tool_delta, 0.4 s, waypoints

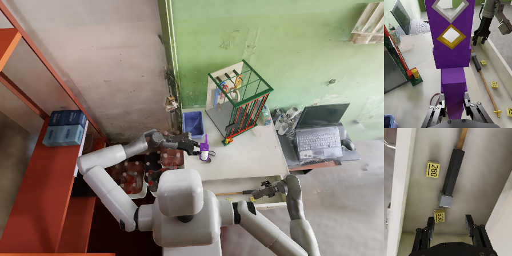R 421 1236 322, -10 98 17, -36 -20 91, 51. L 31 1041 496, 91 42 -2, -2 1 -100, 30. Camera 1241, -1 85 52, 100 1 0

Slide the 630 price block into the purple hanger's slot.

R440485572523476502501 L500500500500500500470
